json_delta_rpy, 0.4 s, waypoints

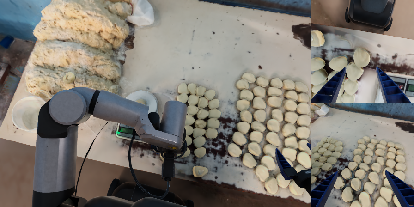R 341 -408 212, 76 32 -57, 39 -92 0, 102. L 249 -16 77, -19 -4 -98, -23 97 0, 65. Camera 191 19 892, 28 7 -96, 24 -97 0

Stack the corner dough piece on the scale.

{"left": {"position": {"x": -8.7, "y": -1.1, "z": -43.1}, "rotation": {"roll": 0.2, "pitch": -0.3, "yaw": 0.3}, "grip": 0.59}}
